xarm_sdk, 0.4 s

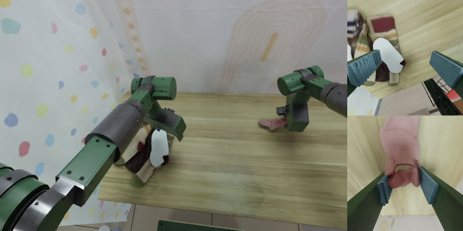R 586 -296 48, -2 -12 -99, 100 -7 -1, 38. L 478 140 134, -1 -13 -99, -41 -91 12, 86. Camera 221 16 817, 42 15 -89, 11 -99 -12
right.set_servo_cartesian([586.0, -296.3, 48.5, -179.3, 6.9, 86.0])
right.set_gripper_position(377)
left.set_servo_cartesian([478.0, 140.5, 134.0, 173.2, -2.7, -23.9])
left.set_gripper_position(847)

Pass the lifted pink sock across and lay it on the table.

right.set_servo_cartesian([586.7, -299.4, 49.4, -179.6, 6.6, 86.0])
right.set_gripper_position(343)
left.set_servo_cartesian([461.8, 176.9, 95.9, 177.6, -0.3, -2.4])
